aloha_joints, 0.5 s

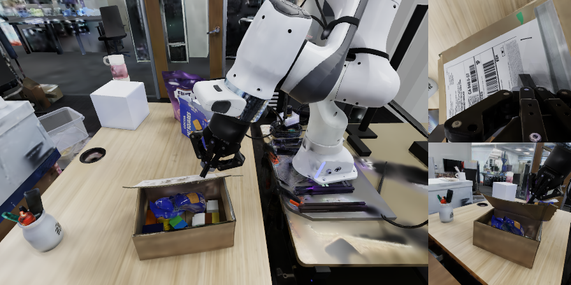R joints 54 -24 -21 -156 -39 149 -3, 388 242 190, 37 4 -93, -86 38 -33, 0. Camera 370 591 537, 0 -80 -60, -100 0 0
[0.944, -0.425, -0.368, -2.715, -0.673, 2.598, -0.059, 0.00]

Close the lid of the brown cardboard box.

[0.957, -0.274, -0.350, -2.664, -0.662, 2.695, -0.001, 0.00]
